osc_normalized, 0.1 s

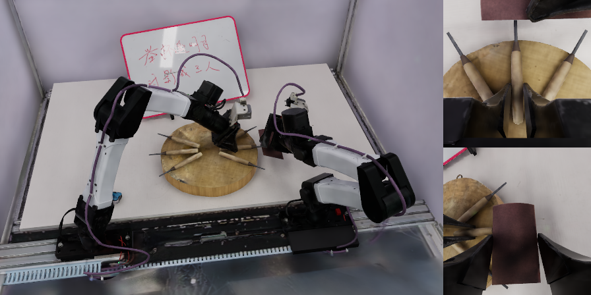R 251 -228 99, 89 11 -45, -6 -94 -34, 66. L 277 -117 64, -6 -77 -64, -100 6 1, 15. Camera -739 62 1041, 72 -10 -69, -13 -99 0

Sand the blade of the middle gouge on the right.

[-0.003, -0.002, 0.001, 0.000, 0.000, 0.000, -0.09, 0.000, 0.000, 0.000, -0.005, -0.001, 0.000, 1.00]
